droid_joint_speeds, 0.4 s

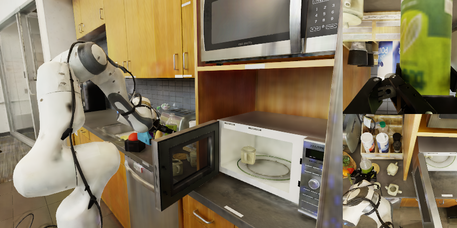R joints 74 24 -53 -118 -95 156 133, 670 228 170, 87 -25 -43, 28 96 1, 61. Camera -231 -559 504, 74 65 -19, 65 -76 -4

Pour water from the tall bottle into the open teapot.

[0.07, -0.54, 0.06, -0.39, 0.49, -0.24, -0.57, 0.75]
